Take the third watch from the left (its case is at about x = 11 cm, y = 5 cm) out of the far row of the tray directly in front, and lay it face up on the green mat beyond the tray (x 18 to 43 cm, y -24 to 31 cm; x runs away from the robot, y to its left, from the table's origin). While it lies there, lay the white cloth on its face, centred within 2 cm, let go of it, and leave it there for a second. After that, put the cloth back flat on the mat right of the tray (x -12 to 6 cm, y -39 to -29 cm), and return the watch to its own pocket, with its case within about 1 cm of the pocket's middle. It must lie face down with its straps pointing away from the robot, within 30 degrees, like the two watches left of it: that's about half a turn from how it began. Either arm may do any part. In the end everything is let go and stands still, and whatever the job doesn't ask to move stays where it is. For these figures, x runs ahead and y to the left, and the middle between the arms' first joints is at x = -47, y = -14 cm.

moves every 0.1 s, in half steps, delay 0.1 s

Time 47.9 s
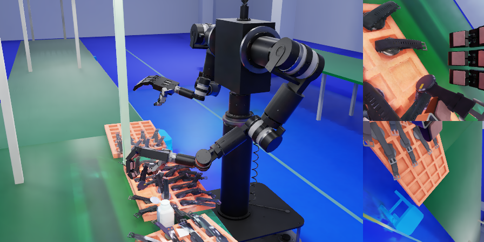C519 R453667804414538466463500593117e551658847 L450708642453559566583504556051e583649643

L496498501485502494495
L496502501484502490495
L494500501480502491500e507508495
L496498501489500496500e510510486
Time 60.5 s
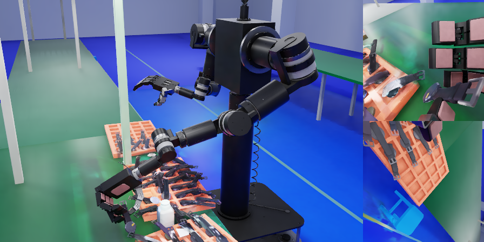C519 R453667804414538466463500593117e551658847 L441714561502599515572488569007e548629606

L501504496
L502504498
hold
L500502498
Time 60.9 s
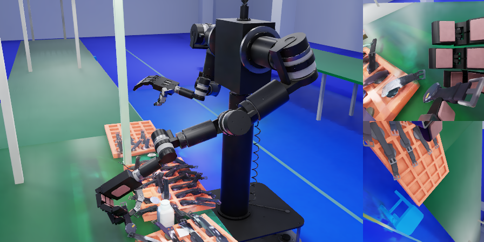C519 R453667804414538466463500593117e551658847 L442715561502599516572488569007e548629605

L500504498
L502504498
L502504498
L502504498
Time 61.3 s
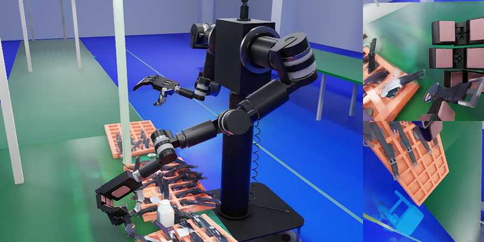C519 R453667804414538466463500593117e551658847 L442715560502599515572488569007e548629605

L502504498
L501504496
hold
hold
